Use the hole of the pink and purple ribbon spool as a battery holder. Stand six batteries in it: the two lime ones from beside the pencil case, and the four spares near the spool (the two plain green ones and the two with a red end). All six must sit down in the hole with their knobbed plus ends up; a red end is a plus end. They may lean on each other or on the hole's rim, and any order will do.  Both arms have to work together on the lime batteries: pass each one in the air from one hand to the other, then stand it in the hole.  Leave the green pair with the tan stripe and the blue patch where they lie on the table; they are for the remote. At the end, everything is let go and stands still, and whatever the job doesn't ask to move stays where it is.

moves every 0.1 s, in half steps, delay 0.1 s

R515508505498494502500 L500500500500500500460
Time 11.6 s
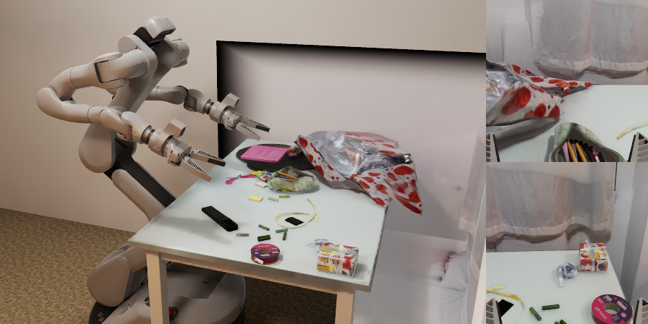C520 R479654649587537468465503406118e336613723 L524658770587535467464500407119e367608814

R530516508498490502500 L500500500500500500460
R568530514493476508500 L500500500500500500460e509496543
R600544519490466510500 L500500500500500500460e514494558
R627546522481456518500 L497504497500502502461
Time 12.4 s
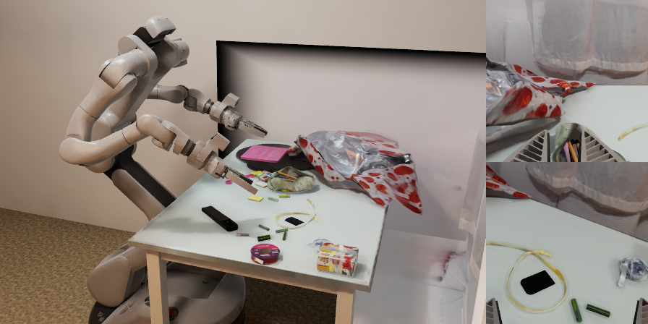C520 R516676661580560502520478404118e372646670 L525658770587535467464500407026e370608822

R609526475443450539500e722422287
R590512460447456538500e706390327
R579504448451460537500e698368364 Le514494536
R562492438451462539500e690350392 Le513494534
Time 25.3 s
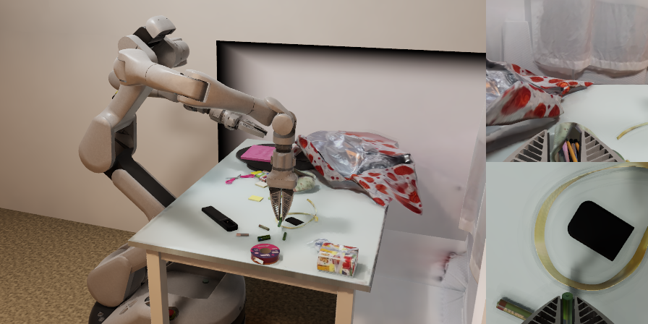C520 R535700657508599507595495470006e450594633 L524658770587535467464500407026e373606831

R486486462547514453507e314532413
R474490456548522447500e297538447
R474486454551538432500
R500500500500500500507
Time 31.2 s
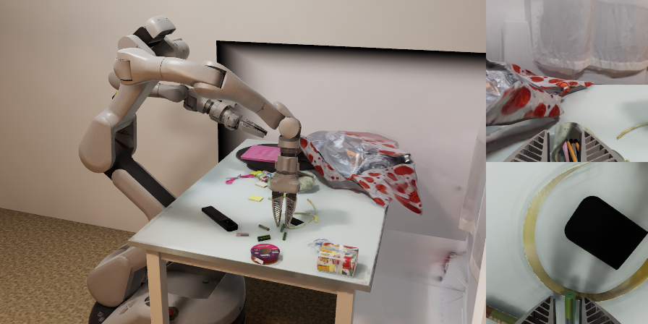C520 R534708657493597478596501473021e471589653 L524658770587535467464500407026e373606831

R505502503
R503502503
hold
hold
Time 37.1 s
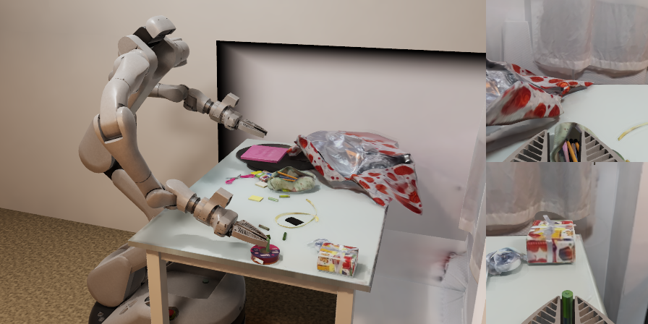C520 R518699608587532462460500409008e396608620 L524658770587535467464500407026e373606831

R500522502
R500518500
R504512499
R504510499
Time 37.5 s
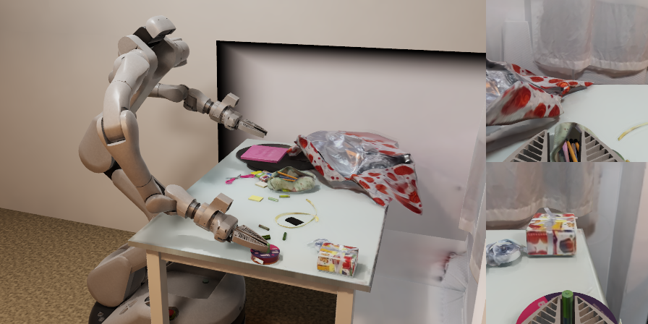C520 R518702608587532463461500408008e397610621 L524658770587535467464500407026e373606831

R502504500
hold
hold
hold
R498502500500498500514
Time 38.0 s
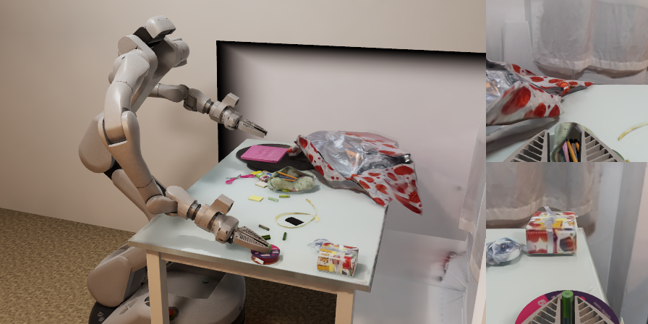C520 R519703608587532463461500408008e398611621 L524658770587535467464500407026e373606831

R498502500500498500509
R496502499
hold
hold
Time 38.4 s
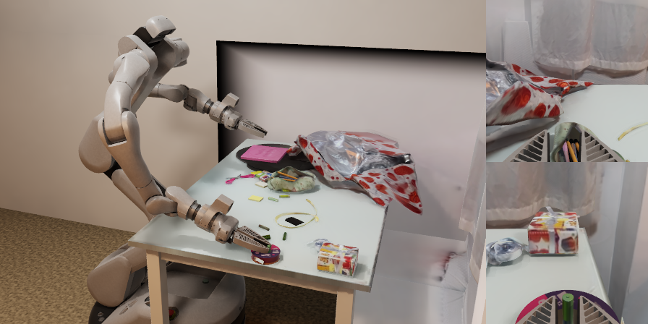C520 R519703608588532464462501408017e397610621 L524658770587535467464500407026e373606831

hold
R493496504
R487494507
R476478513494490501500
R469460517488478501500
R486454532468446505500
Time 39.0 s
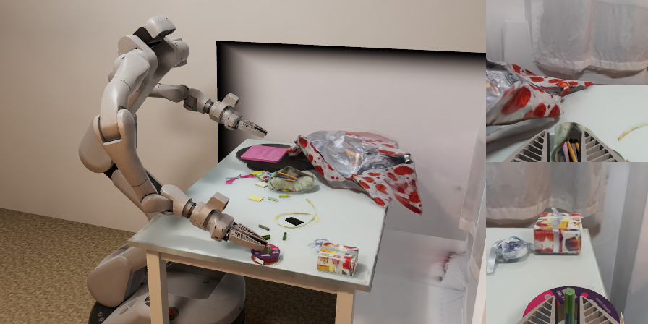C520 R514699611590531470469497405017e393606620 L524658770587535467464500407026e373606831

R506456548451416508500
R515470550444410514500
R523480559442412516500
R526490566441412523500e530460485
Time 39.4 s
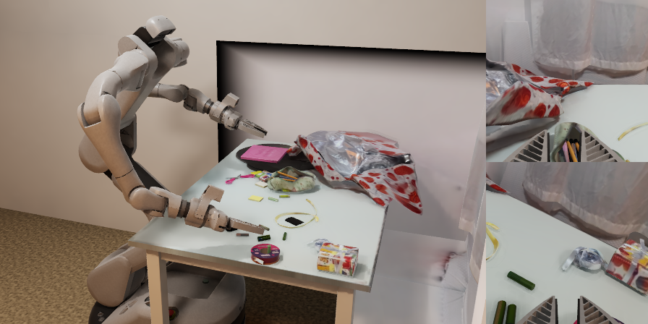C520 R515695628590539519534464413017e388597619 L524658770587535467464500407026e373606831

R529492567440414525500e553458480
R538478565434414524500
R533482567432418527500
R522486565428422528500
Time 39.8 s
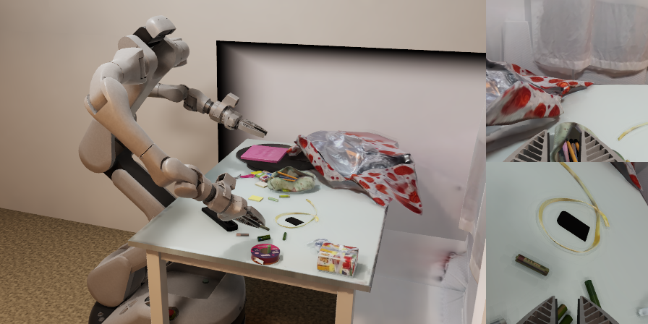C520 R516698644556571542583451472017e400588616 L524658770587535467464500407026e373606831

R518488564423424525500
R514492558421426521500e646412502
R510496555416426518500e667408526
R505504542416434510500
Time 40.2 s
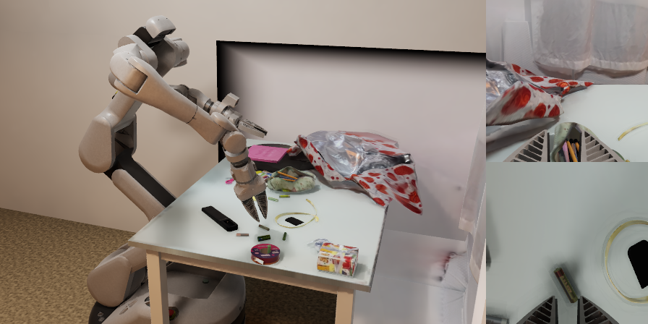C520 R516698655524596515587472542017e424576617 L524658770587535467464500407026e373606831

R503514534421442505500
R500518520443462502500
R499520515463478498500
R497514505481492498500
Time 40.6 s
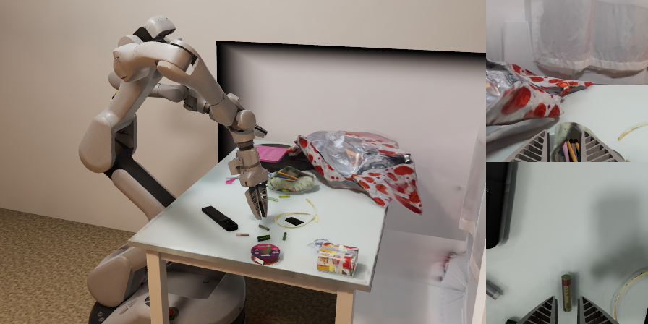C520 R517701659524595480571498571017e448568626 L524658770587535467464500407026e373606831

R497506505494498499500
hold
hold
hold
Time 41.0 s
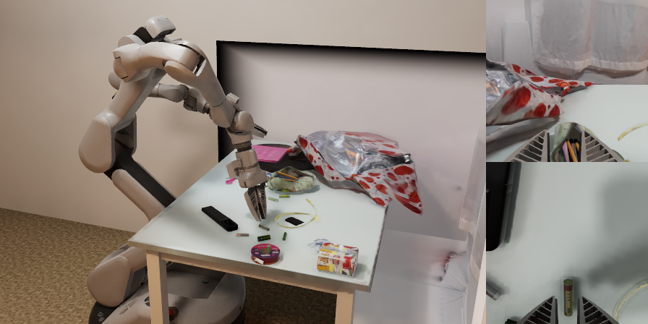C520 R516702660524595478570499571017e452570628 L524658770587535467464500407026e373606831

R502510500500500500505
R502522500500500500505
R504528501
R504530501
R504522499
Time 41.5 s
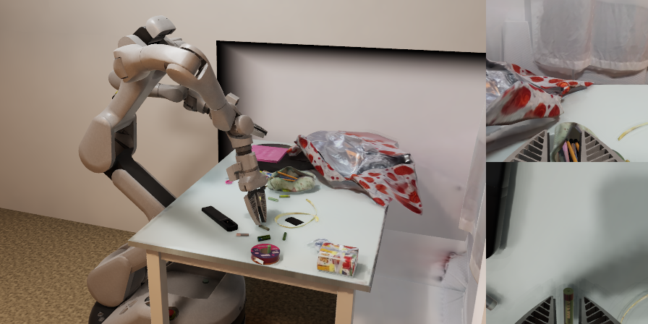C520 R516707660523595478570499571020e453572629 L524658770587535467464500407026e373606831

R502514500
R502506498
R502502498
R503502497
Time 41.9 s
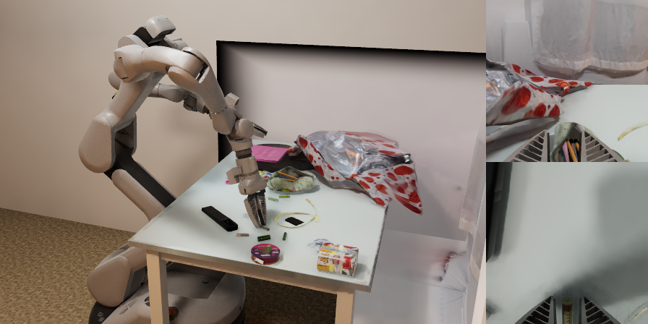C520 R516709660523595478570500571020e453574629 L524658770587535467464500407026e373606831

R503502497
R503500497
R503500497
R503500497
R503500497
hold
R503500497
R503500497
R503500497
R503500497
R503500497500500498495
R503500497500500498495
R502500498500500500494
R498500500500500500494
R500500500500500500494
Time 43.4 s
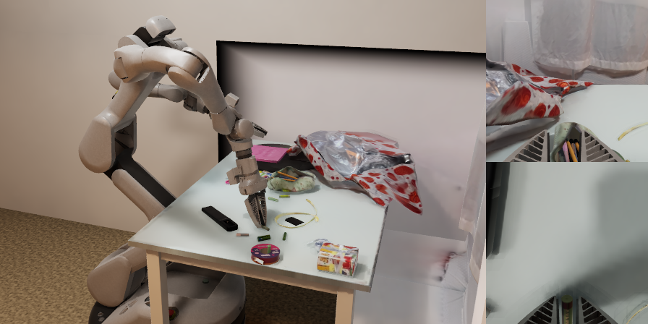C520 R517709660524594478570499571012e453574629 L524658770587535467464500407026e373606831

R500500500500500500495
R500500500500500500495
R500500500500500500495
R500500500500500500495
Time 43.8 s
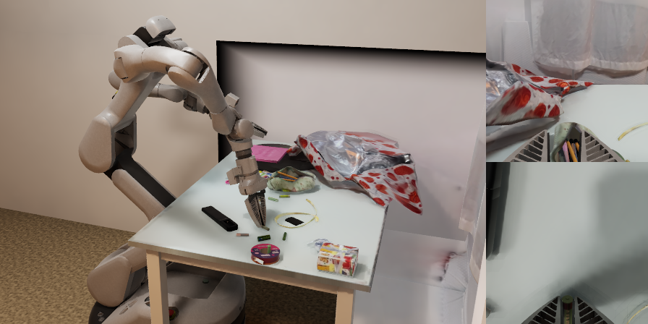C520 R517709660524594478570499571008e453574629 L524658770587535467464500407026e373606831

R500500500500500500495
R500494500500500500507
R500486500
R500464500520510500500
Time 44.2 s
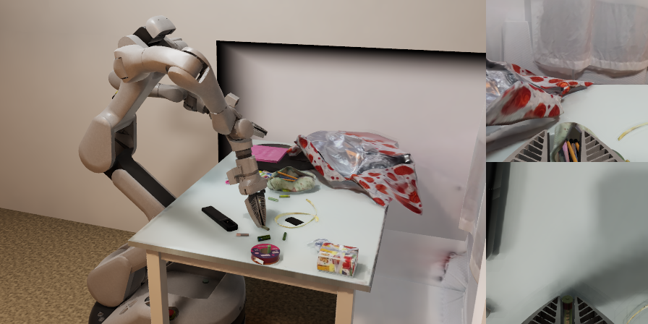C520 R517708660524594478570499571008e449573627 L524658770587535467464500407026e373606831

R502448502541522499500
R514448497564542493500
R521460491579556485500
R519470482582564481500
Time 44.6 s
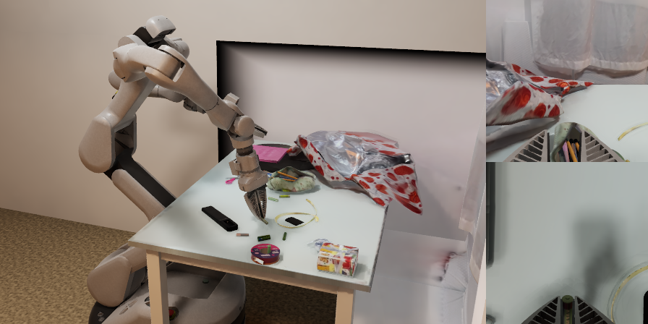C520 R517700661526596512584471546008e430575619 L524658770587535467464500407026e373606831

R516478478581566477500
R509484474578566473500
R501488467576568472500
R490490461574572472500
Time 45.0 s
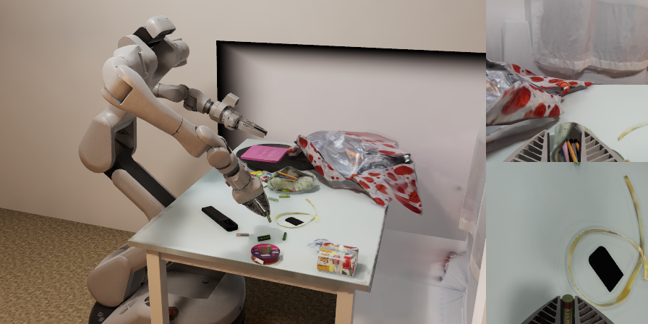C520 R522695657557571541582445480008e403587615 L524658770587535467464500407026e373606831

R481494457570574473500
R467498450564576476500
R458500446563578478500e473524510
R450504437562580485500e491522506
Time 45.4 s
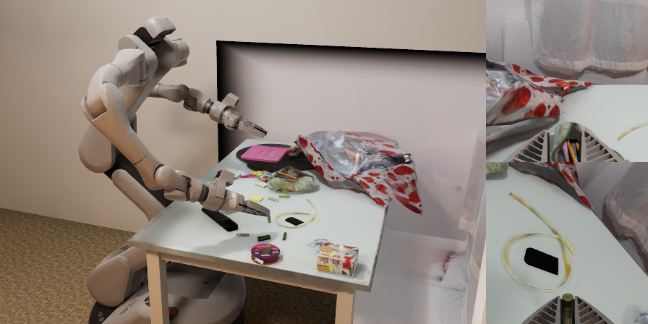C520 R518692645589538525541457419008e390595618 L524658770587535467464500407026e373606831

R456496438560580485500
R452506437553576491500
R448518438550572495500
R464514455534552497500
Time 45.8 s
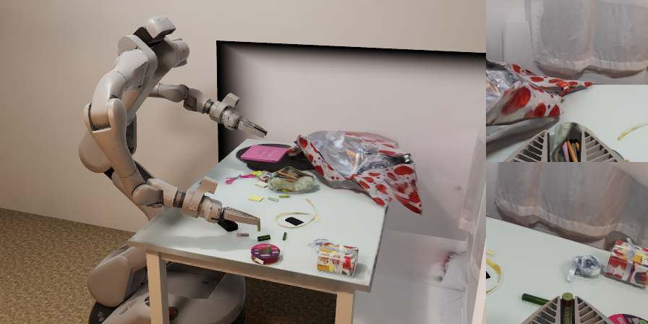C520 R509691628594528482484491402008e390600619 L524658770587535467464500407026e373606831

R475514477522532499500
R489508488510516500500
hold
R503498503
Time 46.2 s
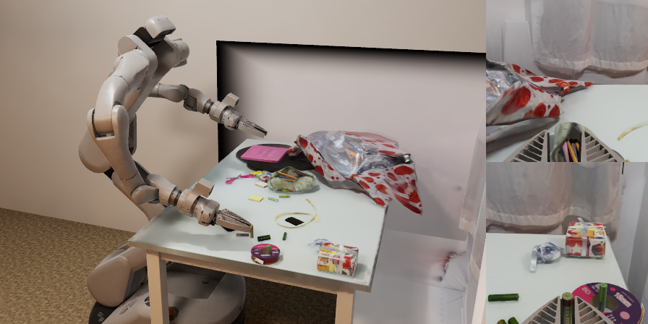C520 R505694625591530472470500404008e391604619 L524658770587535467464500407026e373606831

R504496501
R505496503
R503498503
R502498502
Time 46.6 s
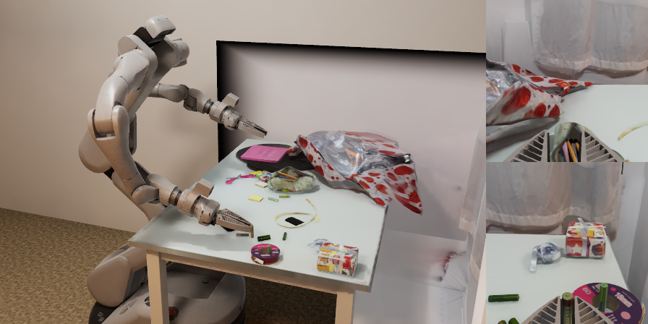C520 R506694625591530472470500404008e391604620 L524658770587535467464500407026e373606831

hold
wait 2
R504500489
R508502480500502500500
R517502455500508502500
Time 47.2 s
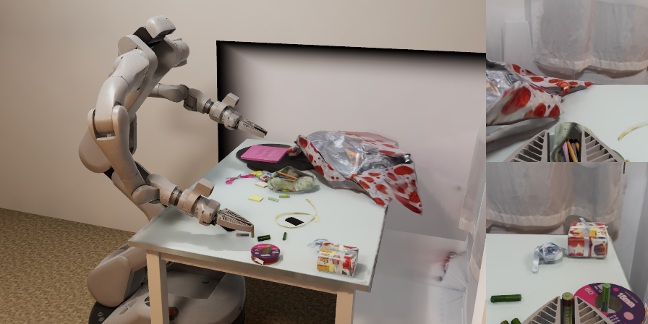C520 R506694624591530471470500405008e391604619 L524658770587535467464500407026e373606831

R527502445500510502500
R537500445500510502500
R545502452499510504500
R538502467498508502500
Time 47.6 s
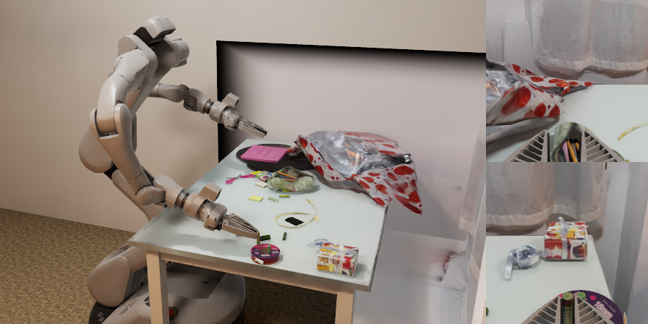C520 R513695613588532465463501407008e394604619 L524658770587535467464500407026e373606831

R529504482
R512518489
R503526495500498502500
R498530500
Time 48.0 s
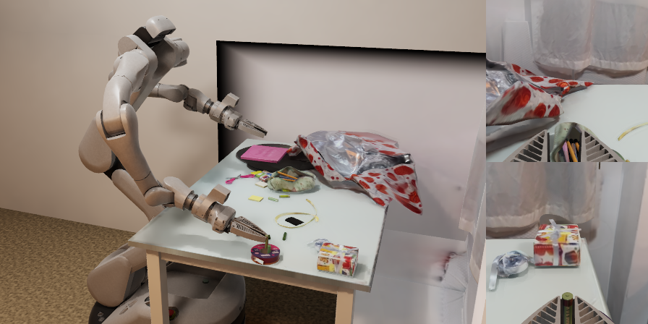C520 R517697611588532464462500408008e398605619 L524658770587535467464500407026e373606831

R498528500500496500500
R500524502
R500520502
R503514503
